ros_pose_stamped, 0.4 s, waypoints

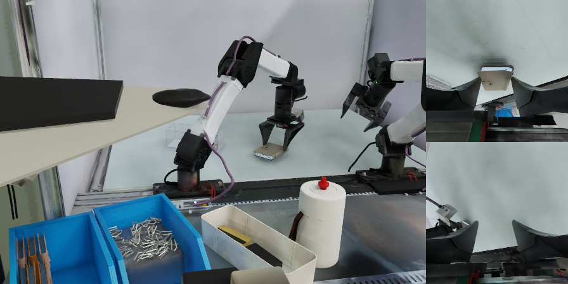R 218 -286 121, 68 2 -73, -45 -77 -45, 83. L 251 -21 37, 0 0 -100, -73 -69 0, 72. Camera -1033 393 534, 93 -14 -35, -15 -99 0
right_pose: {position: {x: 0.2176, y: -0.2860, z: 0.1210}, orientation: {x: -0.877, y: 0.311, z: -0.342, w: 0.134}}
right_gripper: {position: 0.0830}
left_pose: {position: {x: 0.2507, y: -0.0210, z: 0.0369}, orientation: {x: 0.918, y: -0.397, z: 0.003, w: 0.001}}
left_gripper: {position: 0.0721}

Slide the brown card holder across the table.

right_pose: {position: {x: 0.2177, y: -0.2861, z: 0.1211}, orientation: {x: -0.877, y: 0.311, z: -0.342, w: 0.134}}
left_pose: {position: {x: 0.2475, y: -0.0369, z: 0.0320}, orientation: {x: 0.929, y: -0.370, z: -0.006, w: -0.002}}
left_gripper: {position: 0.0307}
